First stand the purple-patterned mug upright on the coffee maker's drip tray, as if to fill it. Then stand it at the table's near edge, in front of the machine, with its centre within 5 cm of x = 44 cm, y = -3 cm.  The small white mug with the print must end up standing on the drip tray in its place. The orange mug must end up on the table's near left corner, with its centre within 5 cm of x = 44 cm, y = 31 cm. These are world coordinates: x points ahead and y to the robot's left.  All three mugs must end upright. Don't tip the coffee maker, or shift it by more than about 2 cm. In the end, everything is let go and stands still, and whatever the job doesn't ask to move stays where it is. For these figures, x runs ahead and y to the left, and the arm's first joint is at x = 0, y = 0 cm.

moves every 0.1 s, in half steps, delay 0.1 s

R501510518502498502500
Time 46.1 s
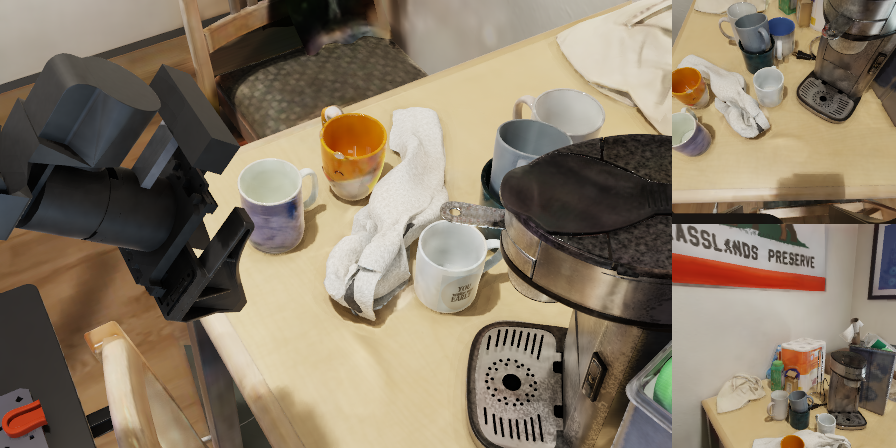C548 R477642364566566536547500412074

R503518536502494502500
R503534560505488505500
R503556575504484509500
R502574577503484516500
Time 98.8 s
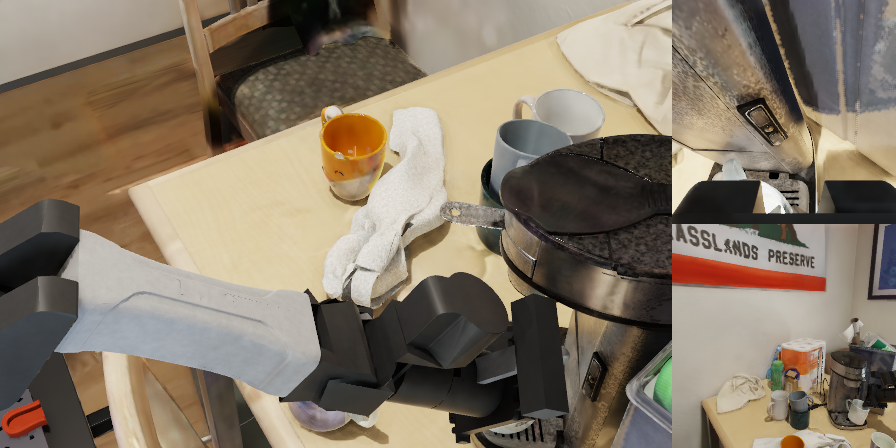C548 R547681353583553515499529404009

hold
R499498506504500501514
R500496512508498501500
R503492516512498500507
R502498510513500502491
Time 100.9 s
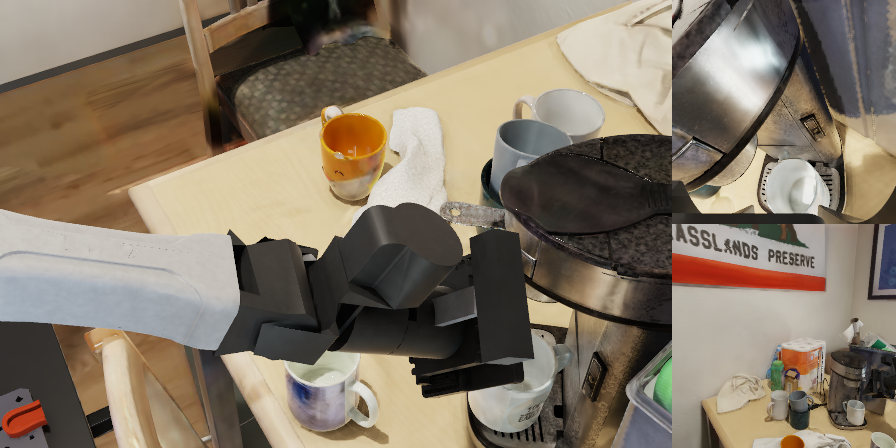C548 R535660359582551526504540409060

R437486491489510498500
R445486498489510496511
R445496508487512496511
R437506522485510497506
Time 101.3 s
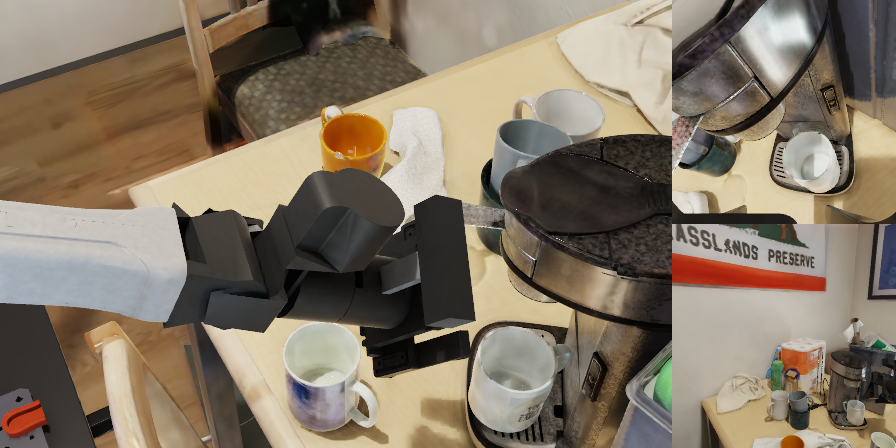C548 R525658365582552526505538408071

R445506534485508497500
R457504534485510495500
R466506535483512495500
R477506508485514495500
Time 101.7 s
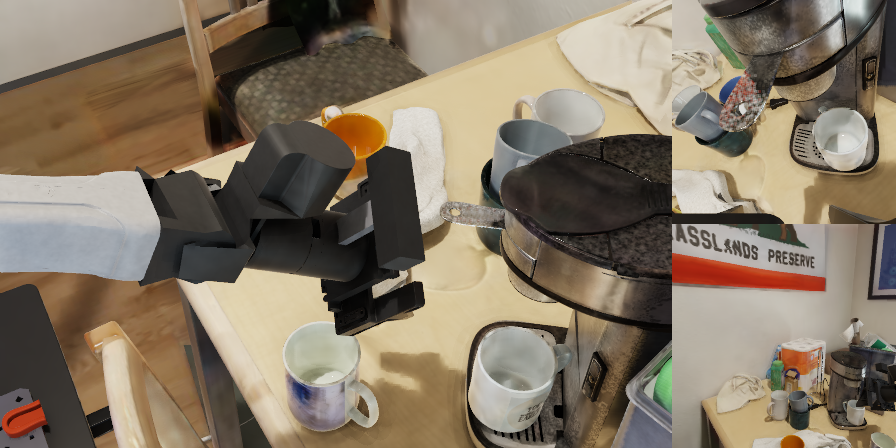C548 R516659378581552527509535407074

R483510509485514495500
R485516519485514497500
R486520535483512497500
R492520524485510497500
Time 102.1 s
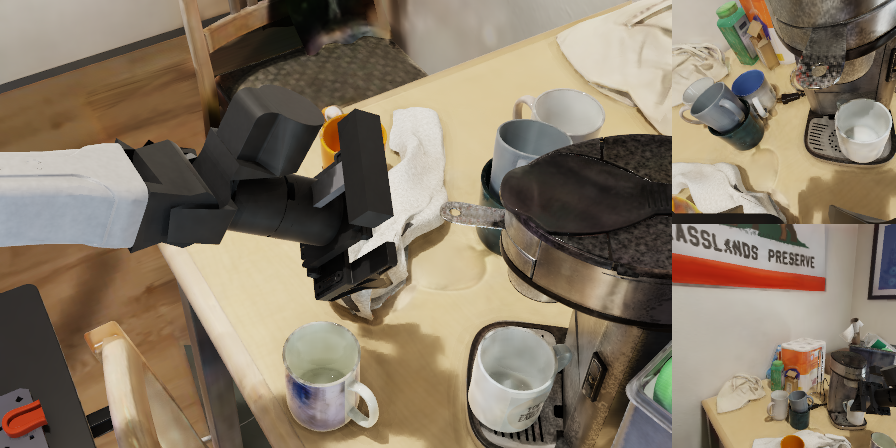C548 R512659387582552526510532406074

R496522523483512497500
R499520527483512497500
R499520541483512495500
R498518525485510497500
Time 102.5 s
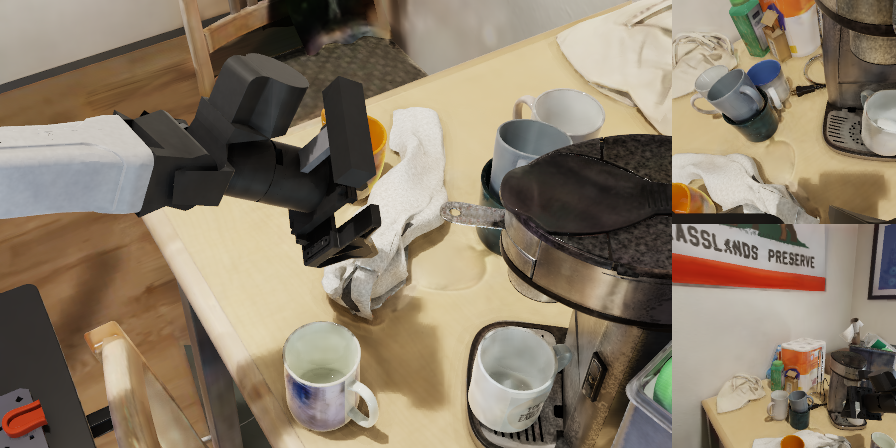C548 R509661400582552525512527405074

R500520522485512497500
R503520528485512495500
R503520540482512493500
R498520525485510497500
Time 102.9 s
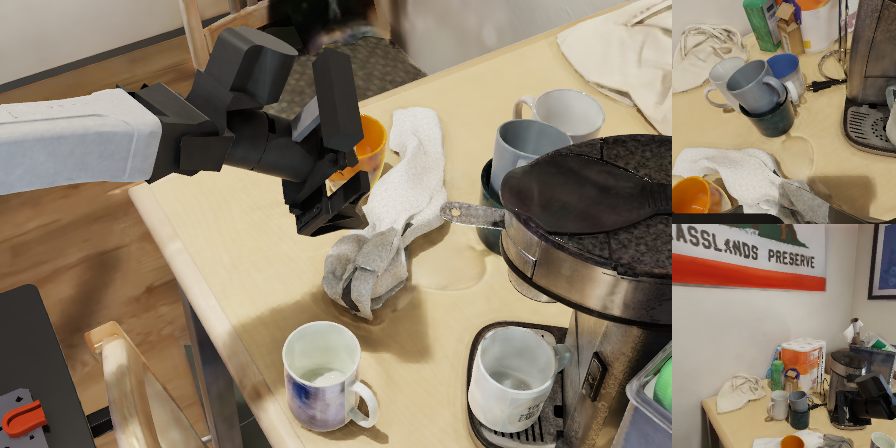C548 R507663409582552524513525404074

R501522526485510497500
R506518531485510495500
R508520541484510493500
R502522524485508495500
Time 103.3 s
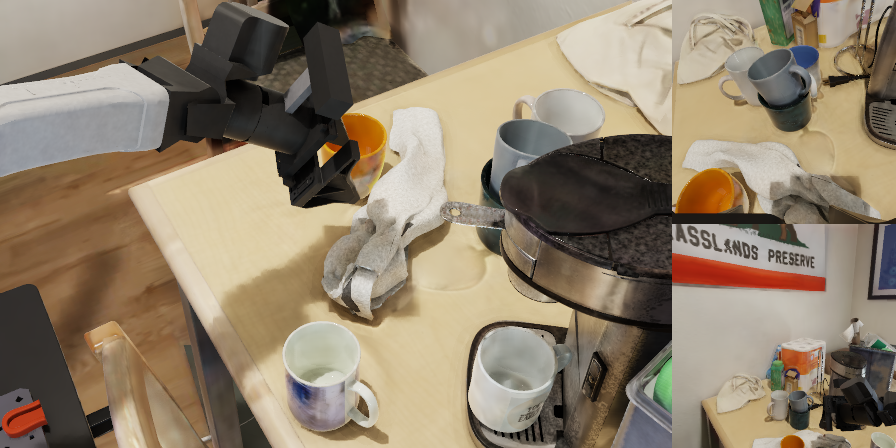C548 R505665421582553523514521403074

R501524526483508495500
R507524529483510495500
R512522534484510493500
R508522521487510494500
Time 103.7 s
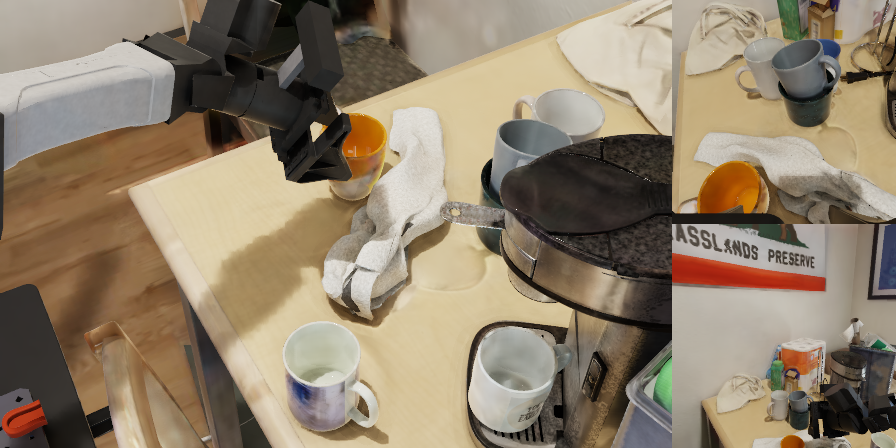C548 R503668432582553523516517403074

R508522513487510494500
R515520505487510494500
R519518503487510494500
R514522499487508494500
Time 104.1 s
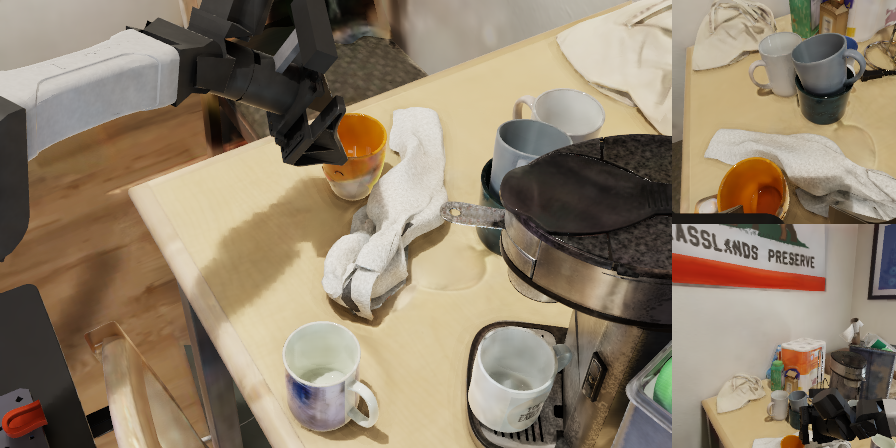C548 R502669438582553522516515403074

R513522496487508494500
R512518488487508496500
R516518485489508496500
R520520486489508494500
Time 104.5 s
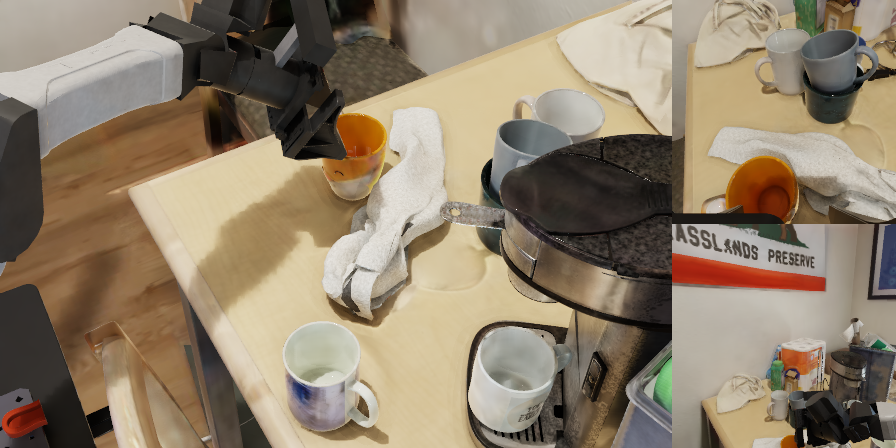C548 R502671441582553522517514402074

R520524488489508494500
R521526490487508496500
R518524485487508496500
R515518481489508496500
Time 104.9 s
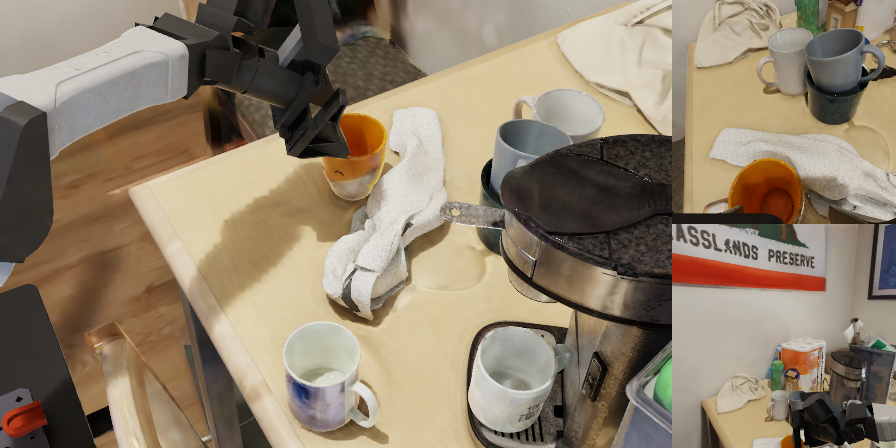C548 R503672443582553521516514402074

R514514477489508496500
R514512477489508496500
R514512477489508496500
R514516475489508496500
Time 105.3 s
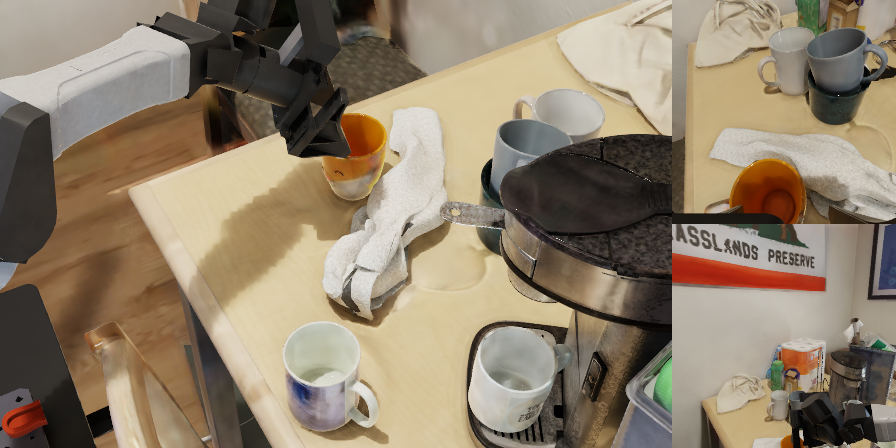C548 R503672443582553521516513402074

R512516477489506496500
R509514482491504497500
R506512487494502499500
R504512489
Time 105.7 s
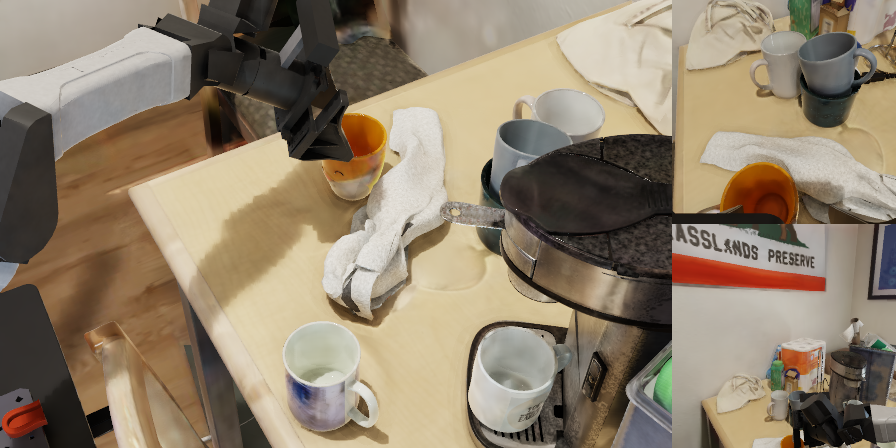C548 R504672441584552517514511402074

R501512494
R499512496
R499510496
R500506498
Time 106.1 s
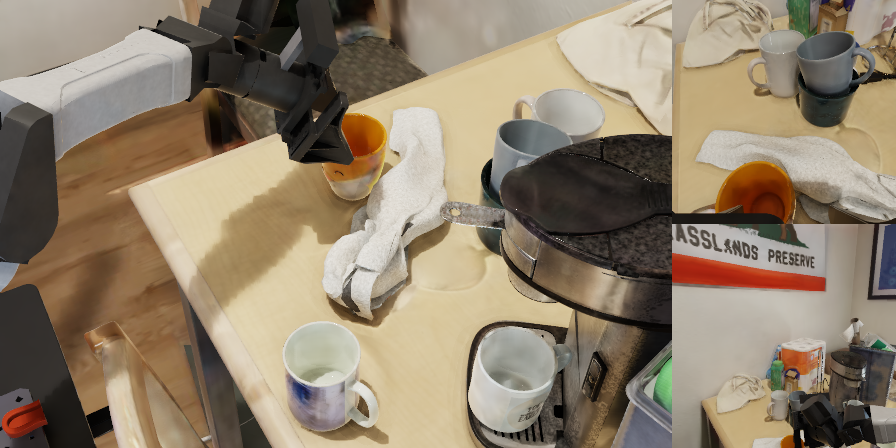C548 R504674441584552516514509401074

hold
hold
hold
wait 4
R513510502500498500479
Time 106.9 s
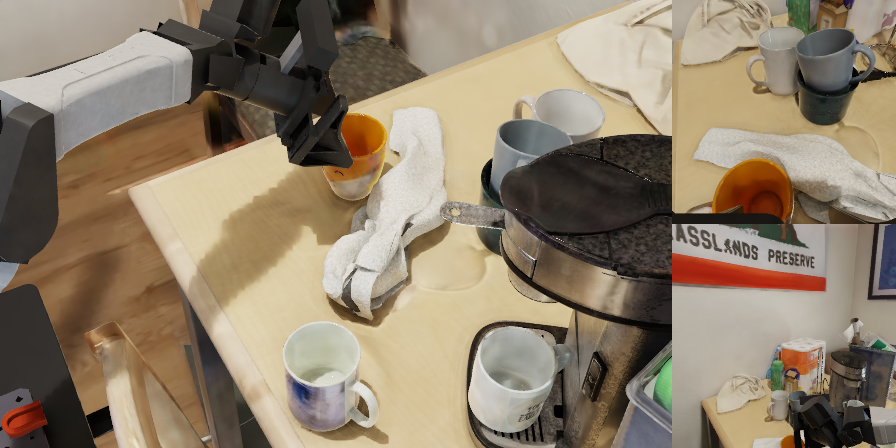C548 R504674441584552516514508401074

R525522504500498502479
R533536504498498502477
R538538509498498502492
R533522514502496500492
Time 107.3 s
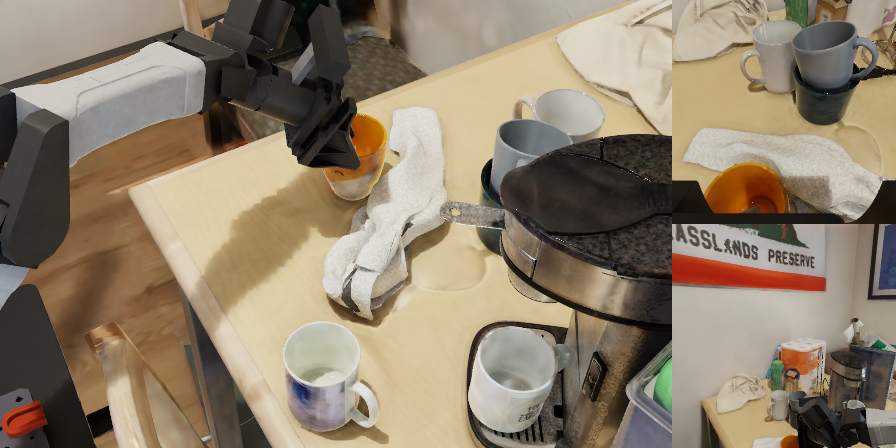C548 R507680440583553515513507401038

R524498518506496499507
R518488519506496497500
R516486519508496497500
R515494516506496497500
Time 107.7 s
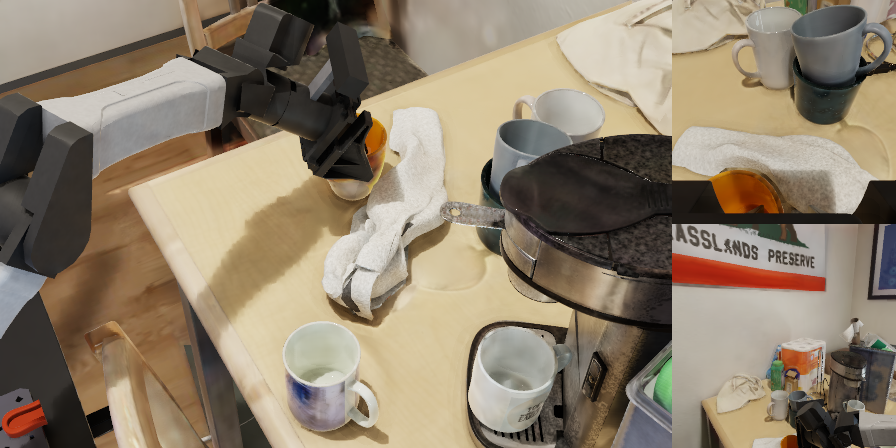C548 R511684440583554515514507401038

R515500514
R512500512
R513498514
R513494516
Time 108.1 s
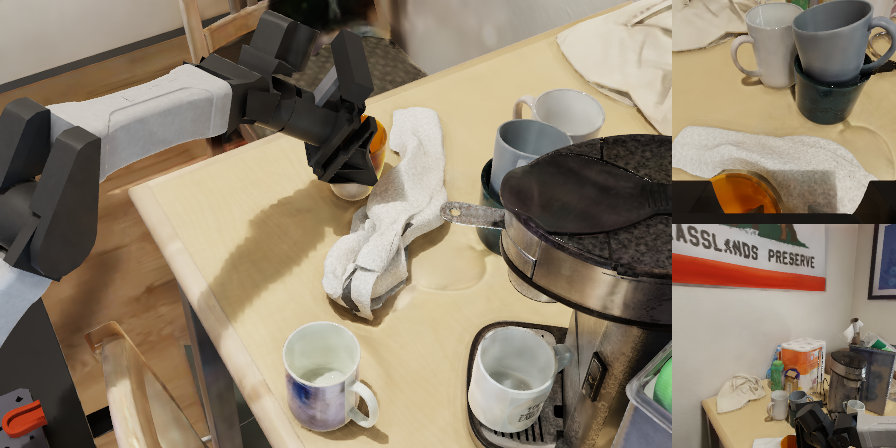C548 R512687440583554515514506401038

R511494514
R508492513504498499475
R506488511504498499475
R506490509502498500489
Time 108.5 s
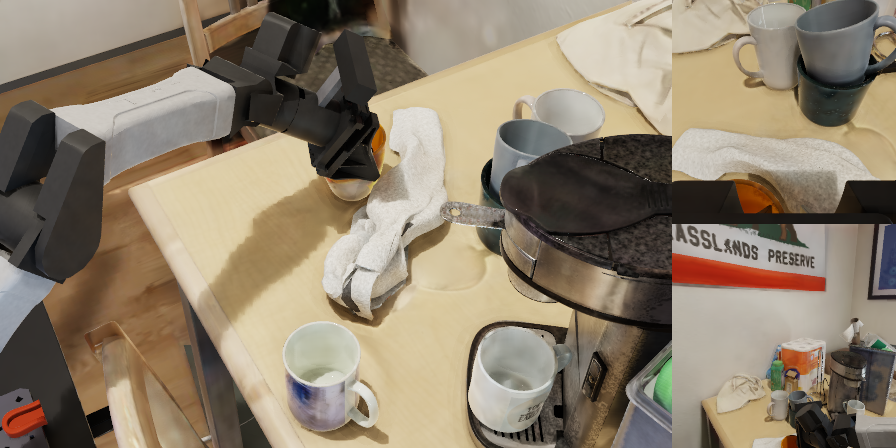C548 R513687441583554516515507401019

R505492505
R505492505
R505492505
R505492503502500500485
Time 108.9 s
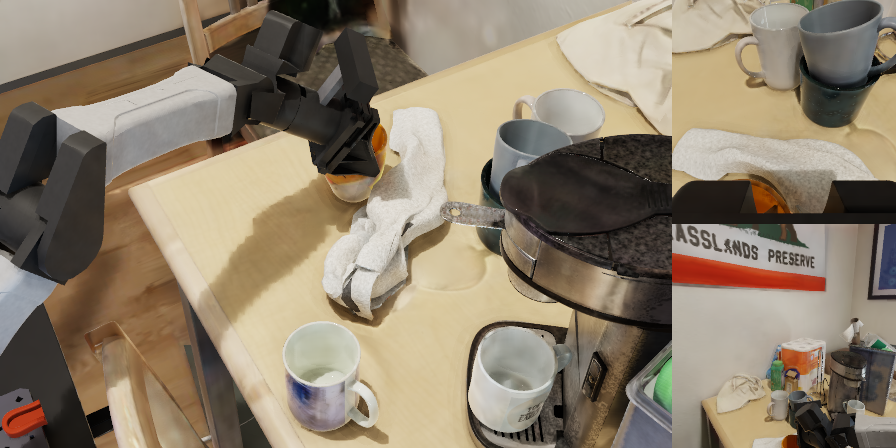C548 R513687442583554517515507401015

R503492504502500500485
R502492502502502498486
R502492502502502498487
R502492500502502498487
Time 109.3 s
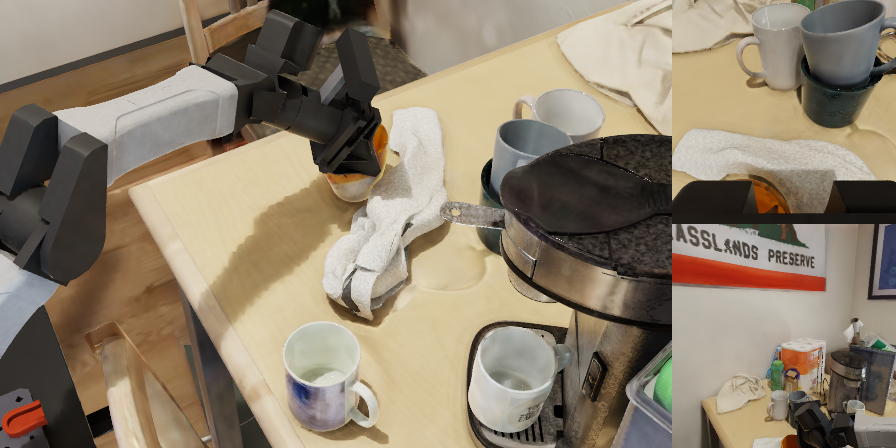C548 R514687442582554517515507401013

R502494500
R502494500
R502494500
R502494500
R502494500
R502494500
R500494500
R500496500
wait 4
R492478501
R486460503
R469430499502498500490
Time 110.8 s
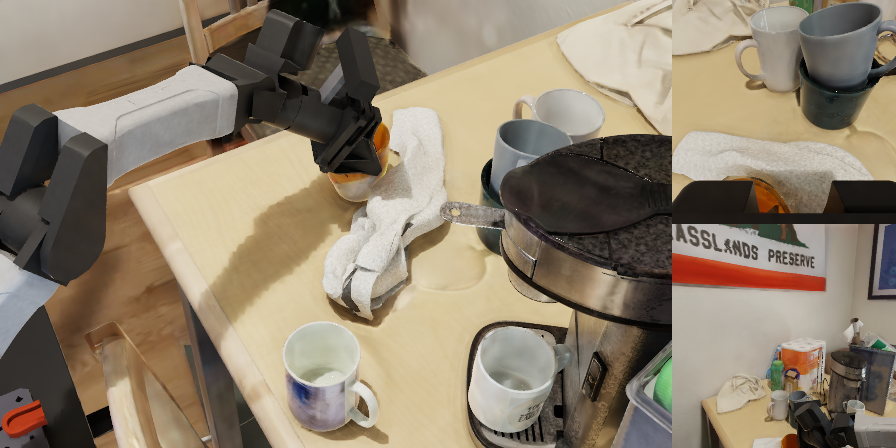C548 R514686442583554516514507401013

R459400499
R435388498506494499490
R418376499510492498490
R425378503513492496490
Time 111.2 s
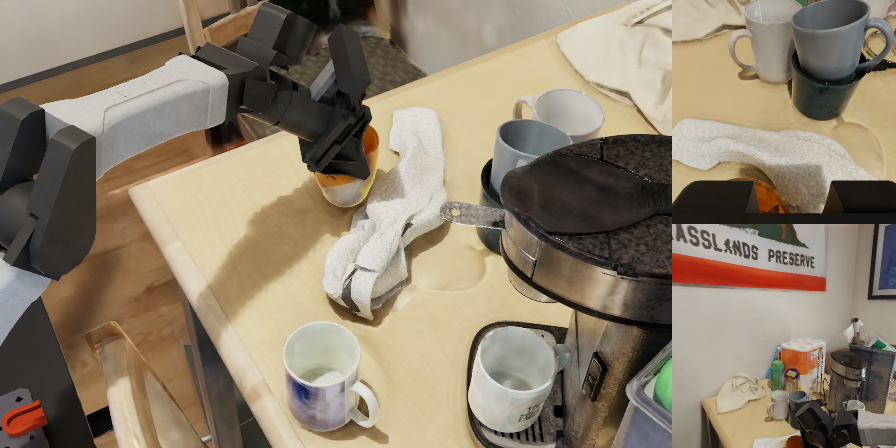C548 R509684439581557513515502401012

R421394500513492496490
R415416493512492498490
R408434486510492498490
R404448487510492500490
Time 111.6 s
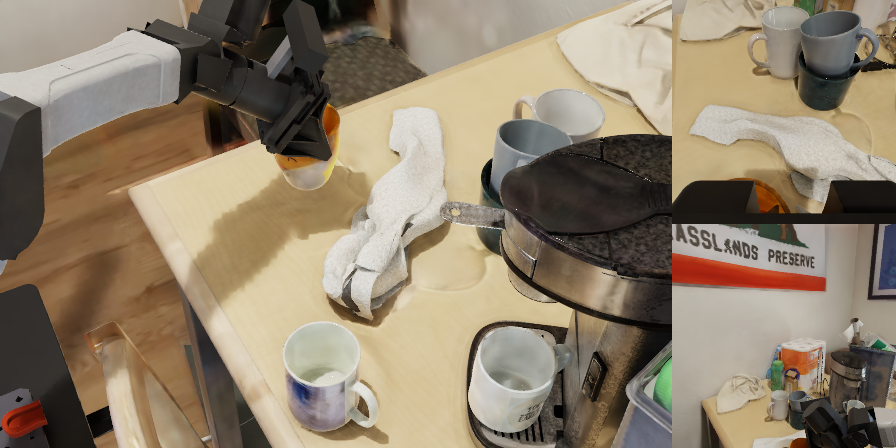C548 R497677438580558517519502402012

R403452489510490500490
R406454489512492500490
R411466490512492500490
R417474489512492500490
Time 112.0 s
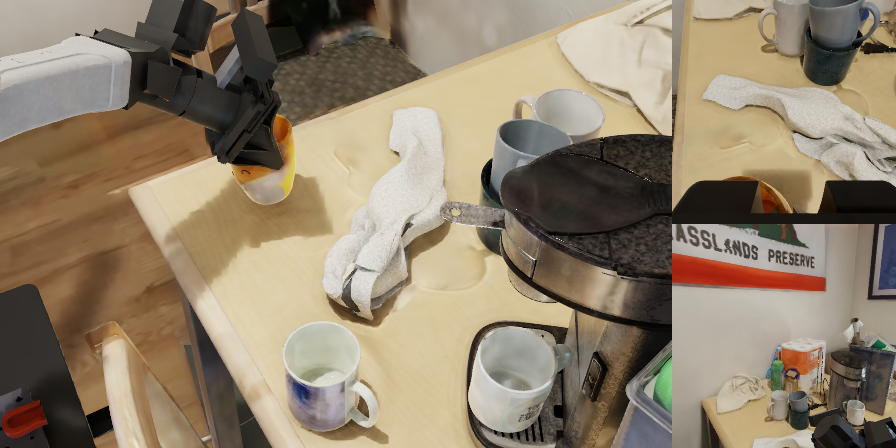C548 R482678435578560520524501403010

R437474491512494498490
R452482491510496498490
R462484493512498498490
R470478493512500498490
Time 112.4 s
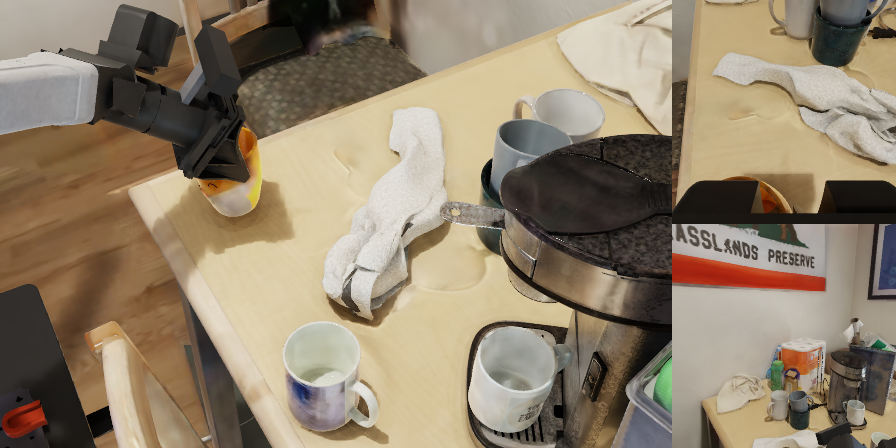C548 R473683434576560523528501404010

R475478496512500498490
R478478500512498498490
R477484498510498500490
R477488496506496501490
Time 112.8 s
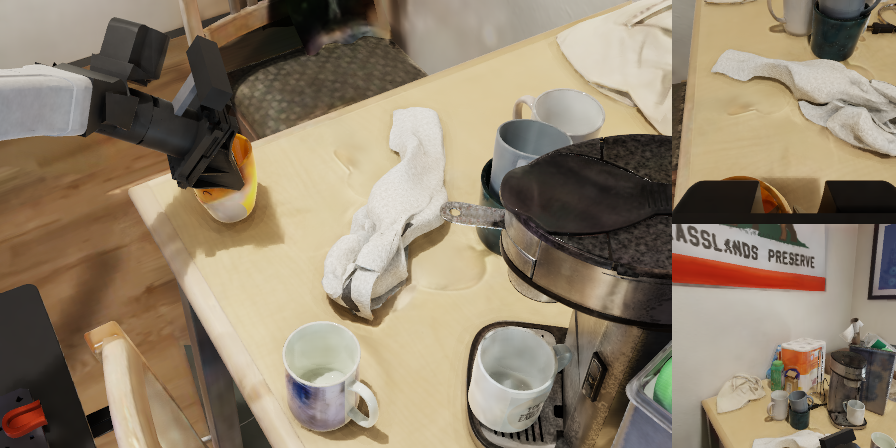C548 R471685433577559523527503404010

R477490498504496501491
R477496498504496501491
R477502498505496503491
R475508496503496504491
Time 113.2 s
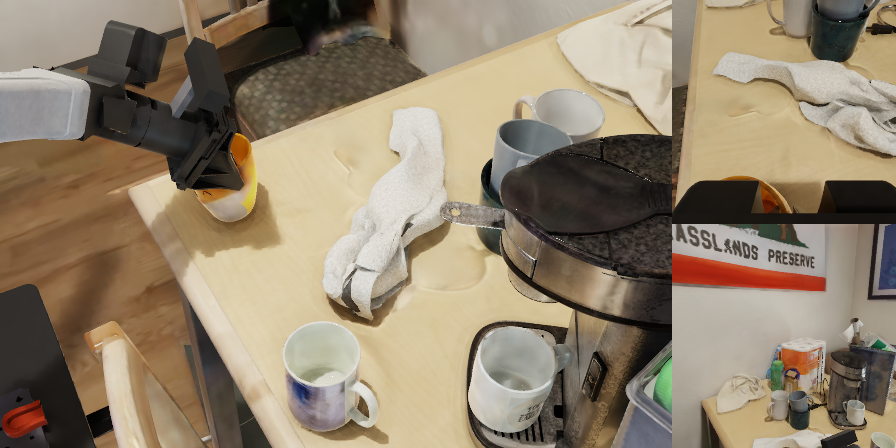C548 R471685433578557524527504404009

R475508494501496504491
R475508494501494504491
R475506494501494506491
R475506494499494506491
